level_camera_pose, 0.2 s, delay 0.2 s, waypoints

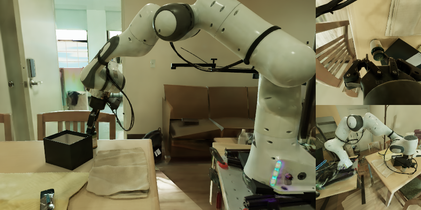R -325 341 959, -31 95 -3, 10 0 -100, 60. Camera 434, 0 22 98, 100 -2 0
R419585490469595497510500400060

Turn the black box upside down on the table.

R419578490469595497509500400065
